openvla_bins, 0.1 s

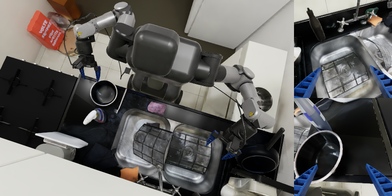R -362 -128 1061, 2 87 49, -92 -18 36, 102. L 366 281 877, -52 71 48, -77 -63 8, 102. Camera 1099, 0 -16 -99

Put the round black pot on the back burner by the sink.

128 138 133 128 128 127 255 128 128 128 128 128 128 255
